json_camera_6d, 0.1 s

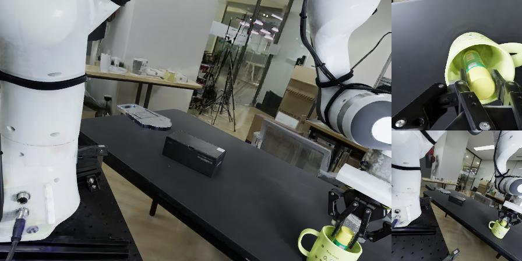R 338 243 590, -27 90 34, -69 -43 59, 32. Camera 430, 27 -90 -34
{"arm": {"position": [0.338, 0.243, 0.590], "rotation": [-0.676, 0.077, -0.733, -0.687, -0.427, 0.589], "gripper": 0.032}}

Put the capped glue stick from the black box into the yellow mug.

{"arm": {"position": [0.338, 0.243, 0.590], "rotation": [-0.676, 0.077, -0.733, -0.687, -0.427, 0.589], "gripper": 0.005}}
